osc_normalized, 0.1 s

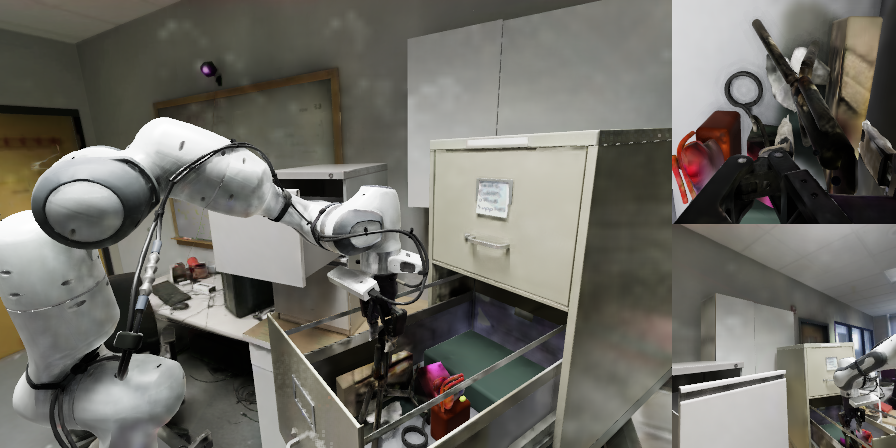R 438 -276 337, -2 -3 -100, 43 90 -3, 56. Camera -155 -573 764, 80 55 -23, 56 -83 -5

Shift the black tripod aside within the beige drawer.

[0.000, 0.000, 0.000, 0.000, 0.000, 0.000, -0.27]
